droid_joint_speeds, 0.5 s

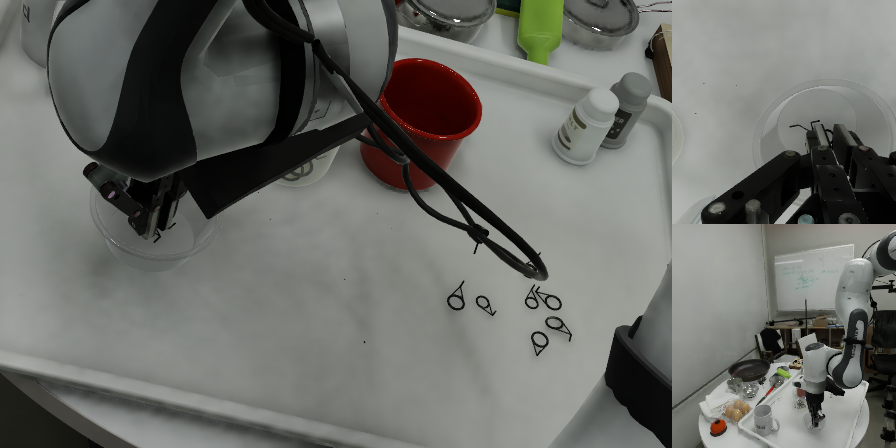R joints 19 33 5 -137 -17 170 -11, 423 218 40, -1 0 -100, -79 61 1, 11. Camera -93 177 705, 64 -11 -76, 14 -95 26

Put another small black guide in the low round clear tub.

[-0.01, 0.00, 0.01, 0.01, -0.01, -0.01, 0.01, 1.00]
